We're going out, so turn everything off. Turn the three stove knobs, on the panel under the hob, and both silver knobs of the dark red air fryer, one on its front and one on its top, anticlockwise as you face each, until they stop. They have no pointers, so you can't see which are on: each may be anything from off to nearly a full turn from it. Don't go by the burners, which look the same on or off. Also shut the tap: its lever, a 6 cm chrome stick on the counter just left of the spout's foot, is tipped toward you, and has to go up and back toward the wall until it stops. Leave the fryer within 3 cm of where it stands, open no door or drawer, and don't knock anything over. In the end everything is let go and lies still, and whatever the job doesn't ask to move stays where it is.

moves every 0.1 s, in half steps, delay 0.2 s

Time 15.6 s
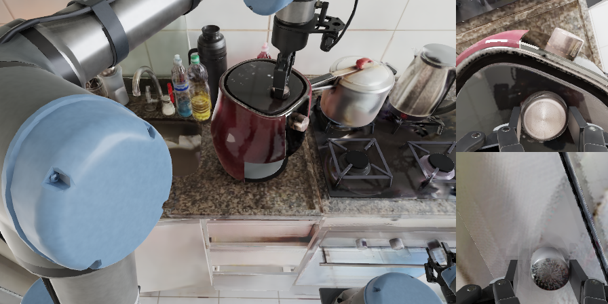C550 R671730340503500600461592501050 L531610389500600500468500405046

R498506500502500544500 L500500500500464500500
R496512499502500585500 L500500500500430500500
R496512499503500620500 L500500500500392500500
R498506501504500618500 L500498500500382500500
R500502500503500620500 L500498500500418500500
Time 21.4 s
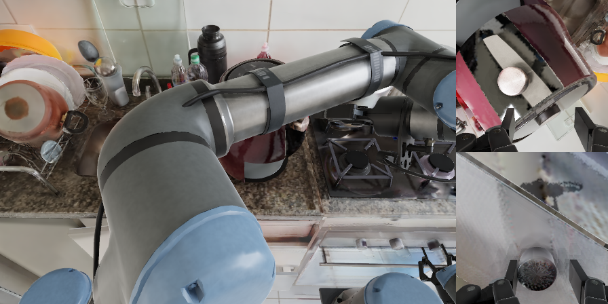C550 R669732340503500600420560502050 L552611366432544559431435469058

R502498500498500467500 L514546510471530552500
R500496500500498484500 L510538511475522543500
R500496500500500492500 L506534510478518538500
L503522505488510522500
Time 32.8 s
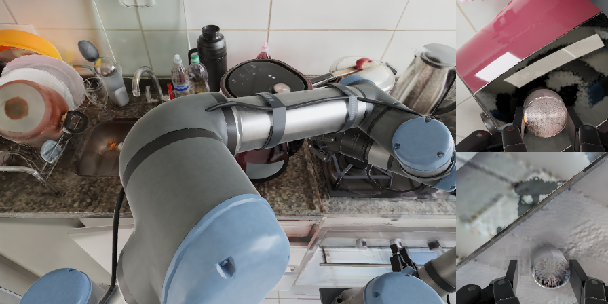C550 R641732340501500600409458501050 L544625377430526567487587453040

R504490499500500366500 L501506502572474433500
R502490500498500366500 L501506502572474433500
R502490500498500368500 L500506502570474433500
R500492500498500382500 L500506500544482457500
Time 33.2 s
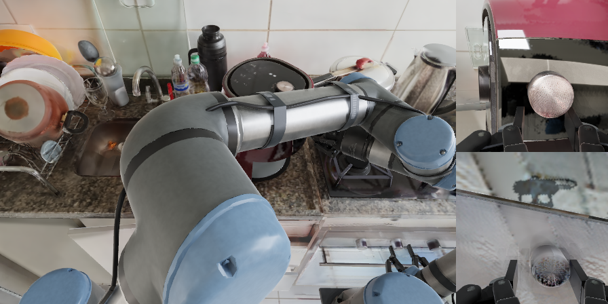C550 R641731340500500600405531500050 L544625377430526566527596491040

R498494501501500395500 L498506500519492480500
R498498500501502428500 L498506500
R498502501501502453500 L500506502
R502502500500502482500 L500506502
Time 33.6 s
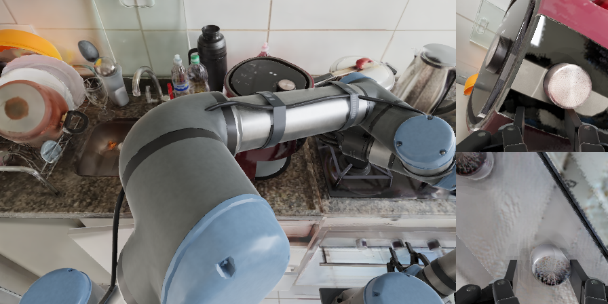C550 R640730340500500600448585500050 L544625377430526567549585518040

R502502500500500492500 L500506502
L500506502
L500506502
L500506502
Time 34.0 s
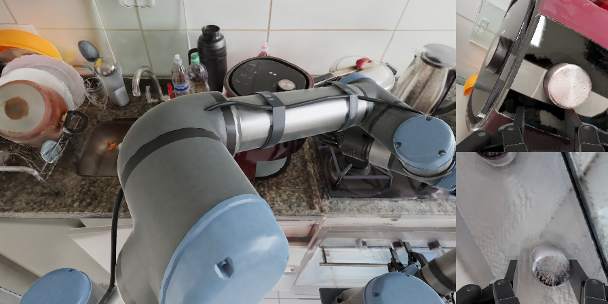C550 R640730340500500600461592500050 L544625377430526567549585518040

L500506502
L500506502
L500506502
L500506502
L500506502
L500506502
L500506502
L500506502
R498508500499500537500 L504502493
R498514500501500572500 L510498486
R498514500500500599500 L520494478481504518500
R498508500501500597500 L528496478462510536500
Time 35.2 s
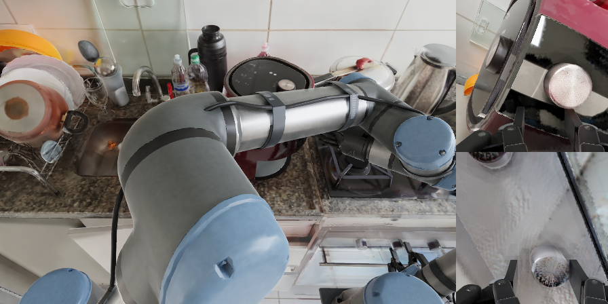C550 R640731340500500600444583500050 L544624376430526567549585518040

R492502500501500597500 L529498482431518563509
R485500501500500599500 L524502487415522576509
R484502500501500556500 L522502495403526585513
R488504499499500512500 L521504497403526583505
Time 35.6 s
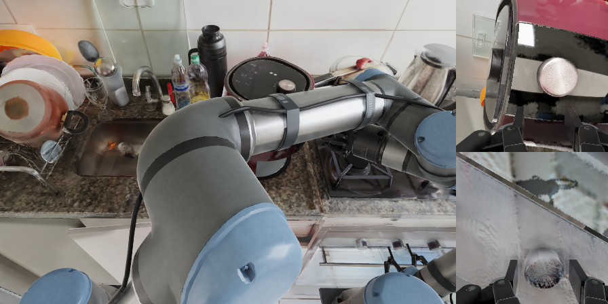C550 R640732340500500600410543500050 L548622373428526565527596490044

R494506501500500467500 L522504503401526583508
R496504501500500459500 L521506505401526583500
R496504499500500451500 L520508511400526580500
R496504499500500451500 L518508517398526578500
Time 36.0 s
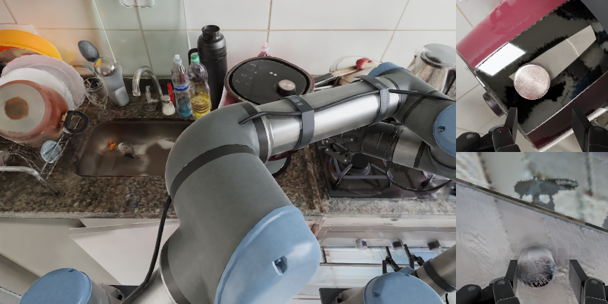C550 R639732340501500600408540501050 L553622373425526560467565432057

R498504500498500450500 L516510520404524573500
R498504500497500452500 L516510520409522568500
R502500500498498458500 L514510520422520559500
R504496499500498467500 L512510519430516551500
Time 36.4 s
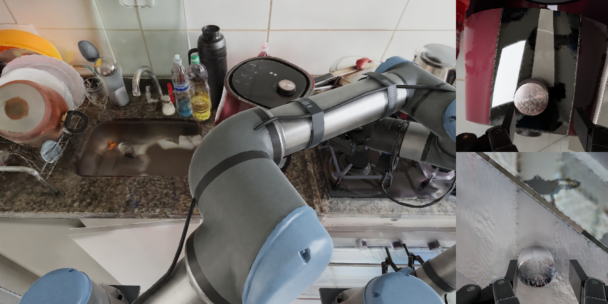C550 R639732340501500600423563501050 L555622376422526557441504419057

R502496500500498482500 L507510514458510529500
R502498500500500492500 L502508507483504512500
L500506500
hold
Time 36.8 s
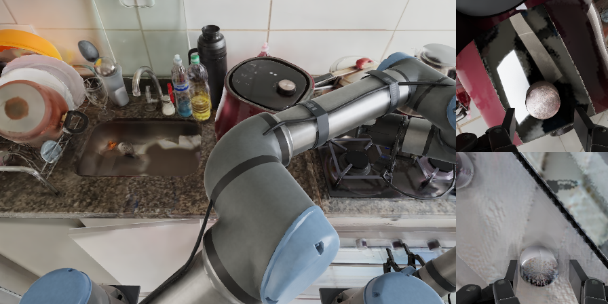C550 R639732340500500600436576500050 L557623379421525555439459432057

hold
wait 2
R502500476501500496510 L483508510498500501500
R504498451500500492510 L468514521495500503500
R471498450501492531509 L458514527495500505500
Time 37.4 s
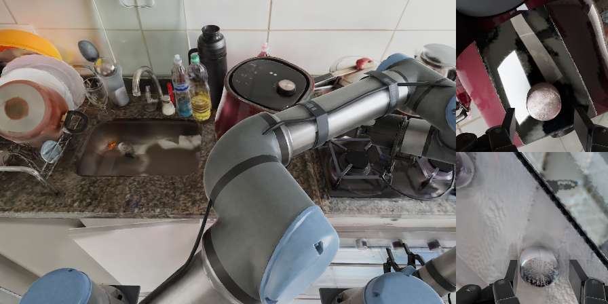C550 R639732340500500600436577500050 L557623379421525555439459432057

R437498470499482572500 L463510526495500503500
R397498491497476602500 L478506515498500501483
R381498497494474598500 L488502507500500500483
R380498503492478582500 L500498502507498496484
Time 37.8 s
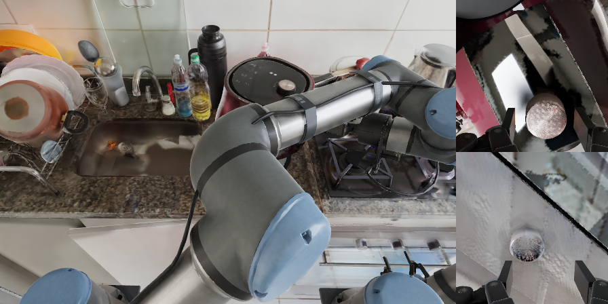C550 R633732333494499600419559495059 L551625383420525555440456433057

R391500506491482568500 L500498500513498491500
R437500505495490538500 L500500500535490476500
R470500503498496518500 L500500502552484463500
R498500500 L500500500572476450500
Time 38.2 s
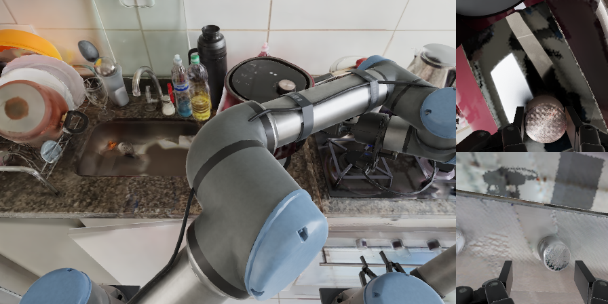C550 R612731334481497598402511481059 L550626384421526555439465429041

L500500502579474447500
L500500502577474447500
L500502502572476452500
L501502502542486471500
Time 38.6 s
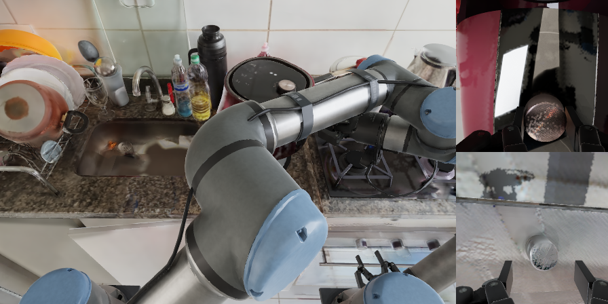C550 R612731334481497598402510481059 L550625383420525555449521416040

L500500502519494488500
hold
hold
hold
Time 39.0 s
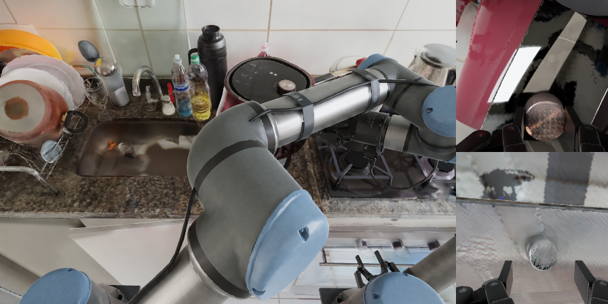C550 R612731334481497598402510481059 L550625384420525555458542419040

hold
R497506514500500500490 L500502502515496487500
R492512525500500500490 L500502500530490477500
R489510534500500500491 L500500500535488476520
R494506532 L500498498525490483520
R493498521 L516492485512496493519
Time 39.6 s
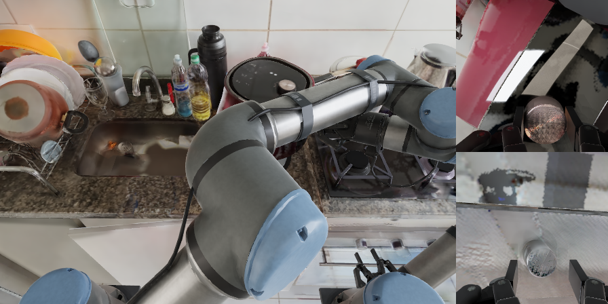C550 R610732337481497598402510481049 L550625384420526555467557425041

R487496509 L531488473505498497506
R487496501502500490500 L541474452500500500511
R490500500504500483500 L539466444500500500511
R496504499506500468500 L523458440500500500521
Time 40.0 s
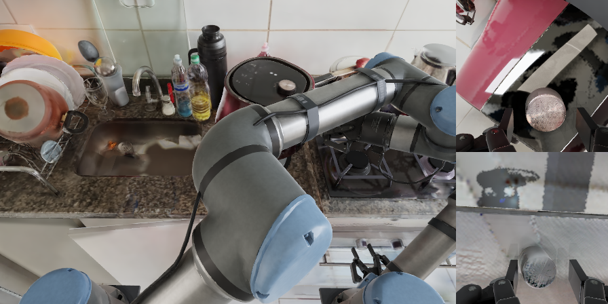C550 R609732340481497598402510481050 L553623381420526554470562427060

R496506501508500459500 L512456443500500500510
R496506501508500450500 L498460450500500500516
R496504501510500451500 L495458455500500498507
R500500500500500500500 L500500500500500500507
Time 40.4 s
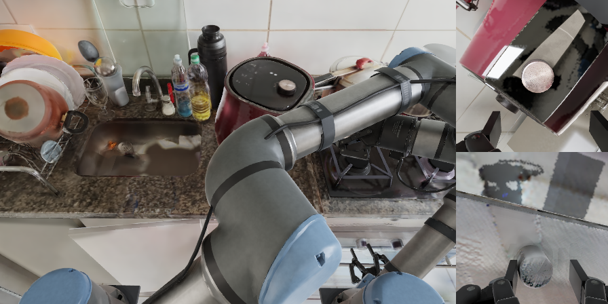C550 R609733340481497598406530483051 L557616371420525554470561427082

R500500500500500500500 L500500500
R503500495495498530500 L501506504
R498488501496500524500 L499490489
R498490500 L501496496
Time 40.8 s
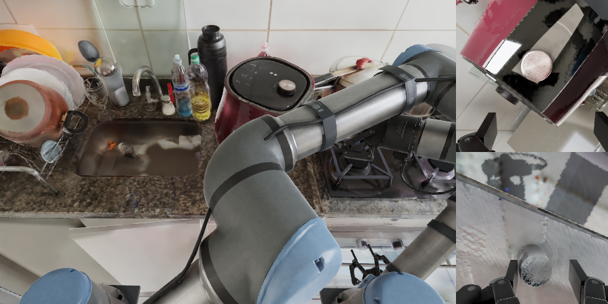C550 R609733340481497598407532483050 L557614369420525555469561427088

R498490500
hold
hold
hold
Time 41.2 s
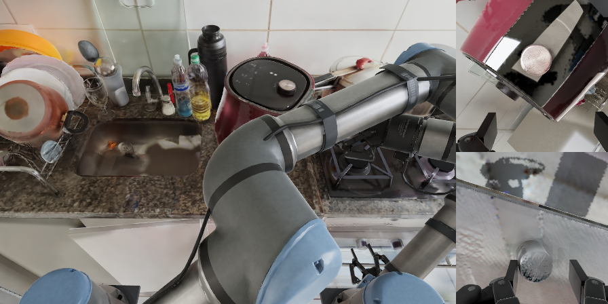C550 R608732339482497598407532484050 L557614369420525555470561427088

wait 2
R503502505498498510500
R506506510495498519500 L499498498
R504506507498498510500 L499496496500500498500
R499506504500500492500 L497494495
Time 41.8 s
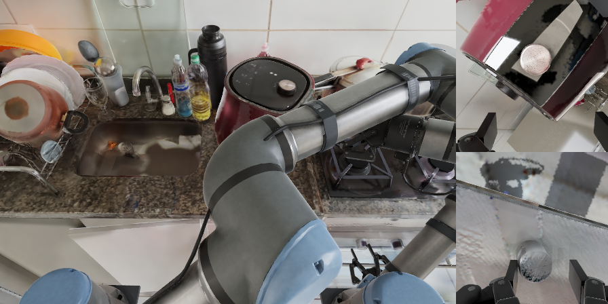C550 R609732340481497598405527482050 L557613368420525555470561427088

R498504500506500467500 L498494493
R498506501508500459500 L498492493
R500504500510500451500 L498494493
R500506500510502451500 L499496498
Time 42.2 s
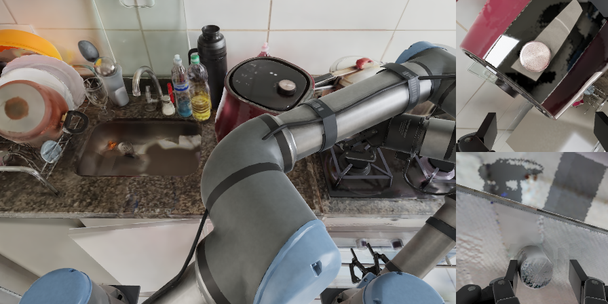C550 R609733340481497598410540483050 L556613367420526555470562427088

R502506500508502450500
R502506500510502451500
R504502501508500459500
R506496501506500467500
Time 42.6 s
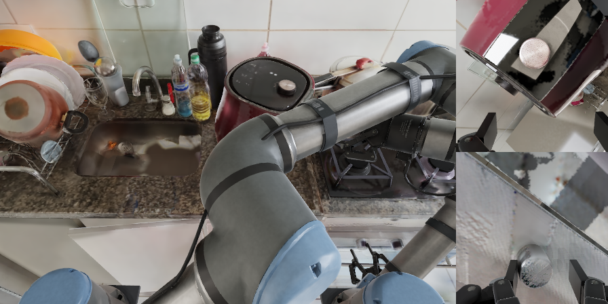C550 R609733340481498598424563487050 L556612367420526555470562427088

R504496501502500482500
R502498500502500492500
hold
hold
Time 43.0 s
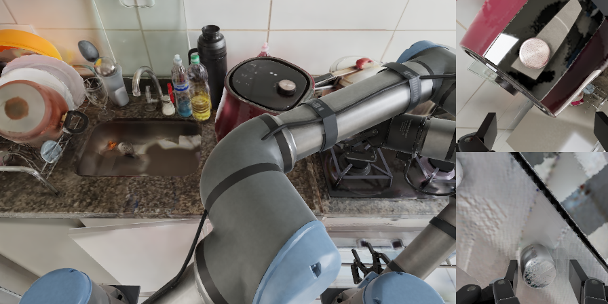C550 R610733341481498598437577489050 L556612367420526555470562427088

hold
hold
R504500501493500535500
R506498501487498571500
R502496500480498598500
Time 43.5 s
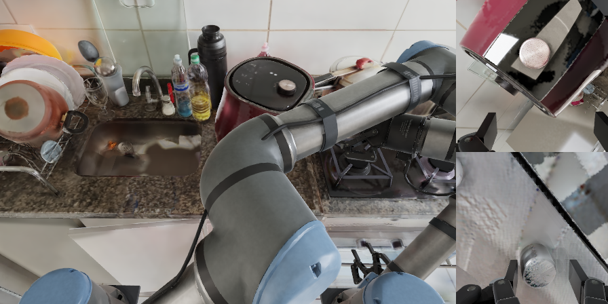C550 R610733340481497598435576489050 L556612367420526555470562427088

R494494499480498598500
R490496500489498555500
R490500500499500512500
R494504499506500468500
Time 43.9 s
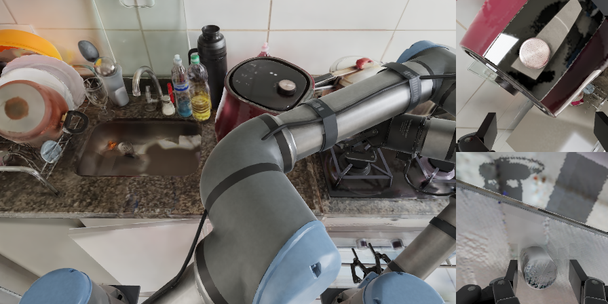C550 R609732340481498598405525482050 L556612367420526555470562427088

R496506499508502459500
R498506500508500450500
R498504500510500451500
R498504500508500450500
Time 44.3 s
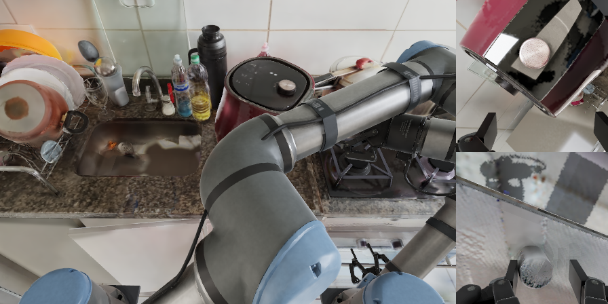C550 R609733340482497598413547485050 L556612367420526555470562427088

R498504500510500451500
R500500500508500459500
R502496500506498468500
R500496500502498484500
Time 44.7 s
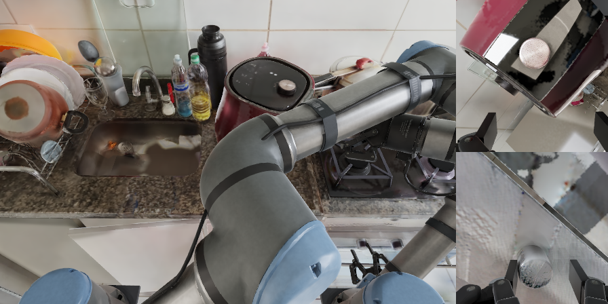C550 R609734340482497598429569489050 L556612367420526555470562427088

R502496500500500492500
hold
hold
hold
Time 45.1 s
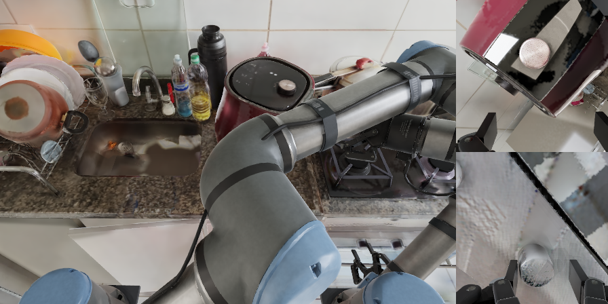C550 R610733340481498598436576489050 L556612367420526555470562427088

hold
R506496501493498544500
R512494503484496589500
R510496500478496622500
R506498501476498622500
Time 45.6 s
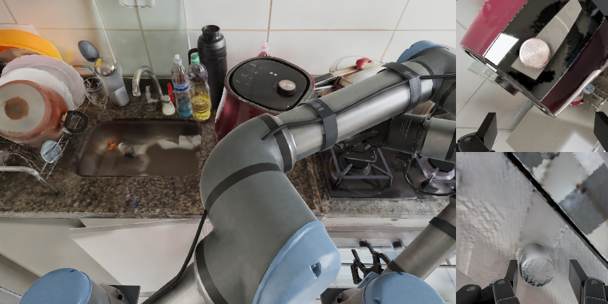C550 R610733340481498598426567487050 L556612367420526555470562427088

R500502500476498622500
R500502500476496622500
R499502498476496622500
R500502498476496622500
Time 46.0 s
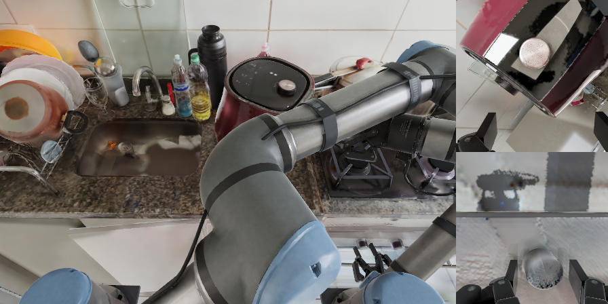C550 R611732341481497598403485481050 L556612367420526555470562427088

R504506501476498622500
R505510503476498622500
R508510502489500555500
R506506501502500490500
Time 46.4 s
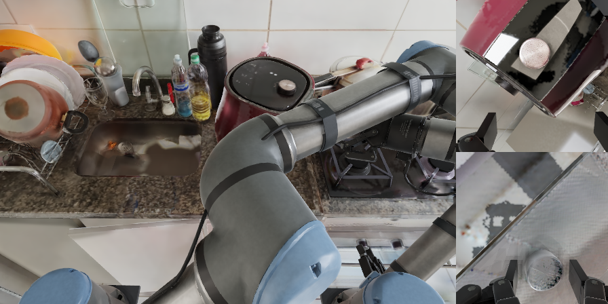C550 R612733341481497598442420486050 L556612367420526555470562427088

R510498500517502414500
R514494503521502390500
R514490501524504370500
R512486503526504370500
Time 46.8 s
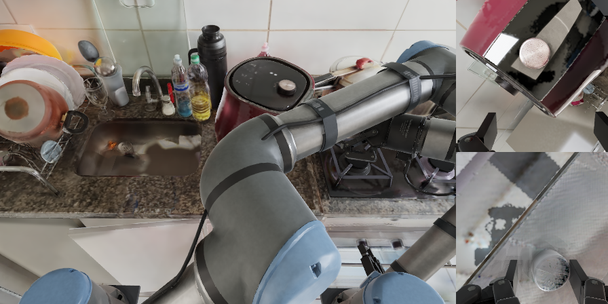C550 R613733341480497598421441483050 L556612367420526555470562427088

R508484502526504368500
R506482501526504368500
R500500500500500500500
R500500500500500500500
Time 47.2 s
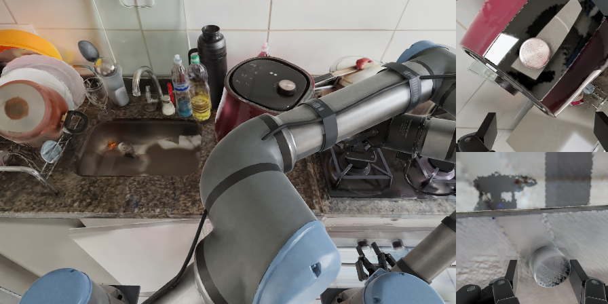C550 R613731341480497598402495480050 L556612367420526555470562427088

R500502500494500533500
R498502500496500516500
hold
hold
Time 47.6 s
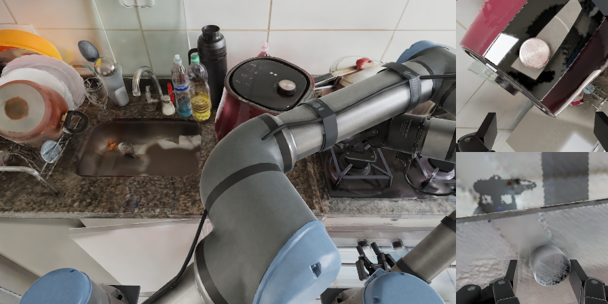C550 R613731341480497598403491480050 L556612367420526555470562427088

hold
hold
R495502497503502488500
R487506495506504477500
R483506494508504469500
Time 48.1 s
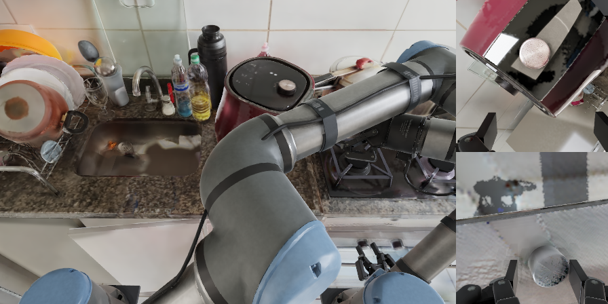C550 R613731341480498598402491480050 L556612367420526555470562427088

R483502496506502468500
R488498499505500472500
R490500500504500476500
R494504499506502468500
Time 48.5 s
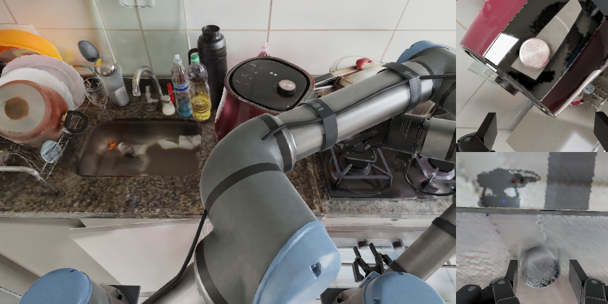C550 R611732341481497598402509481050 L556612367420526555470562427088

R497504497508502459500
R497504497510502451500
R499504498510500453500
R498506500508500452500
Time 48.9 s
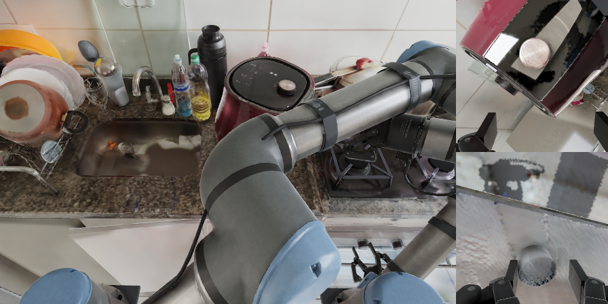C550 R610732341481497598407531483050 L556612367420526555470562427088

R500506500508500452500
R502502500508502459500
R504498501506500467500
R504498499502500482500
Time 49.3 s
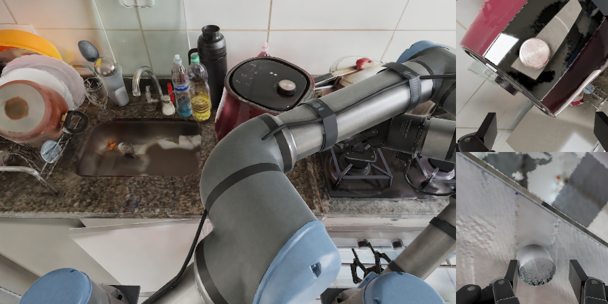C550 R610732341481497598422561486050 L556612367420526555470562427088

R502500500500500492500
hold
hold
hold
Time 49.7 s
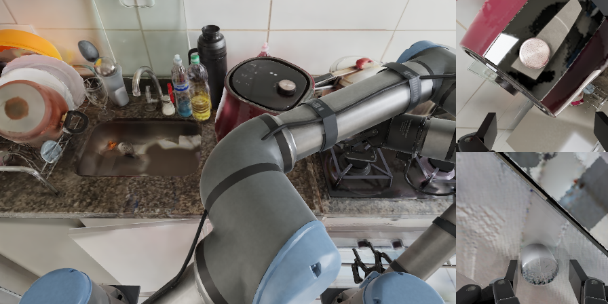C550 R610732341481497598427567488050 L556612367420526555470562427088

hold
R507502473501500496510
R512502450502500492510
R531502442502502492525
R540500454501500496516
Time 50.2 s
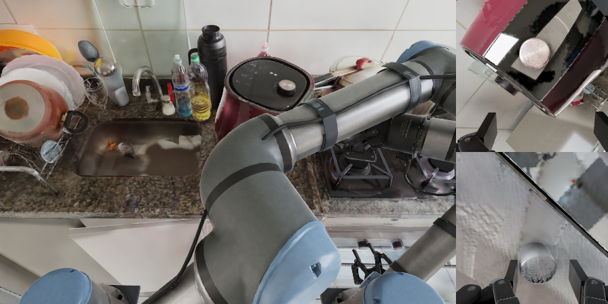C550 R611732336481497598428569488059 L556612367420526555470562427088

R547500466500500500527
R543498467500500500515
R527500482500500500512
R515498491
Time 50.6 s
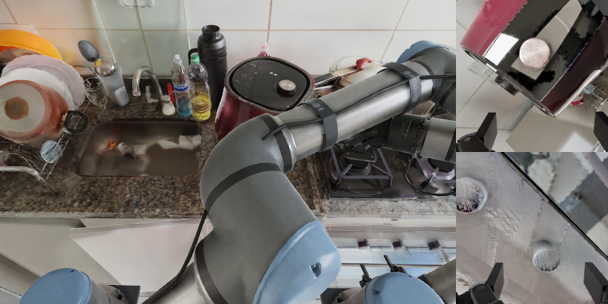C550 R617732330481498598429570488081 L556612367420526555470562427088

hold
hold
hold
hold
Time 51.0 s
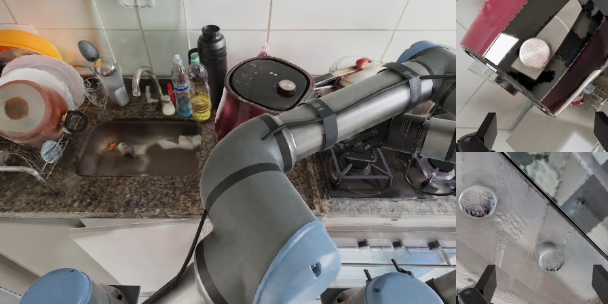C550 R619732328481498598429569488087 L556612367420526555470562427088

hold
hold
hold
hold
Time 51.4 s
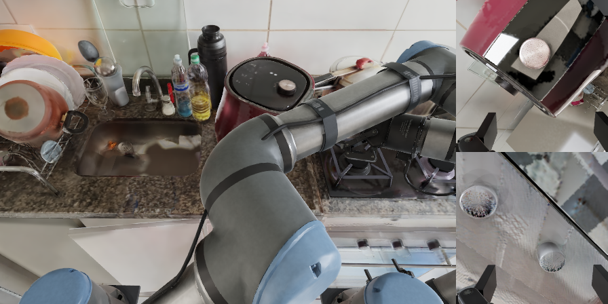C550 R619732328481497598429570488087 L556612367420526555470562427088

hold
hold
hold
hold
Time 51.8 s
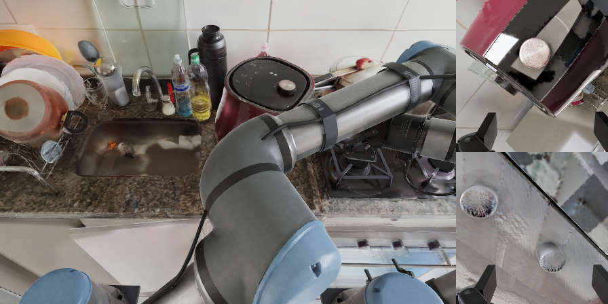C550 R619732328481497598429570488087 L556612367420526555470562427088

hold
hold
hold
hold
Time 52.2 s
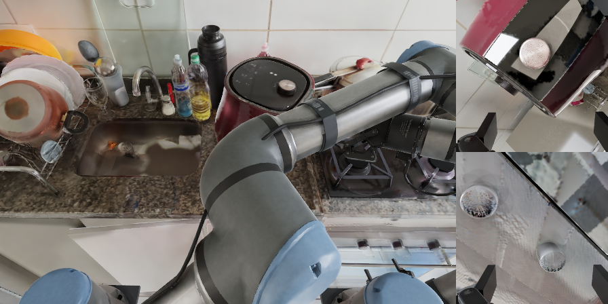C550 R619732328481497598429570488087 L556612367420526555470562427088

done
